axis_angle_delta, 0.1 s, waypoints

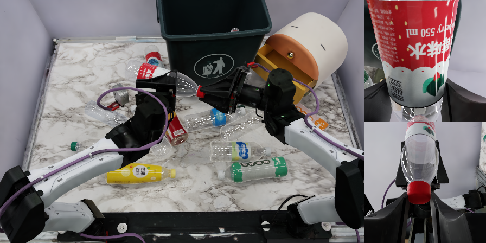R 295 -32 297, 38 93 -3, -18 4 -98, 29. L 335 62 294, 99 -5 -15, 15 -5 99, 53. Camera -168 36 974, 48 0 -87, -1 -100 0

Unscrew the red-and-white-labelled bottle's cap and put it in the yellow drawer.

right position: 0.7 0.2 -0.1; rotation: -0.30 0.12 -0.95 0.8; gripper: 1.3
left position: 0.0 -0.1 -0.4; rotation: 0.80 0.52 -0.29 0.8; gripper: 3.8
